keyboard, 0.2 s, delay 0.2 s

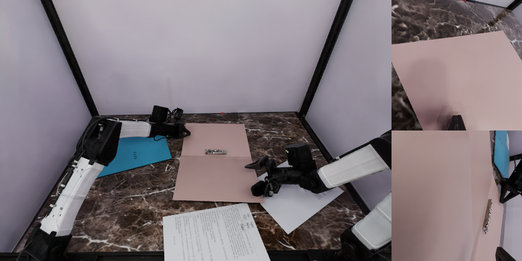R 194 613 463, -76 53 39, -31 -81 50, 79. L -54 642 751, 75 52 41, 66 -56 -50, 0. Camera 657, -2 64 77, 100 2 0

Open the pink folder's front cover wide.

R> d13 r5 s14 i2
